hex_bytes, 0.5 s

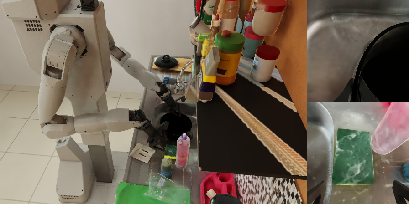R 59 1074 898, 67 70 -25, -19 -17 -97, 89. L 172 1161 1213, 57 75 -32, -24 -22 -94, 8. Base. Head 0 52. Camera 1144, 0 65 76, 100 0 0

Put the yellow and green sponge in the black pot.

8008008008008008000218778797DF7C28397DA893800800800800800
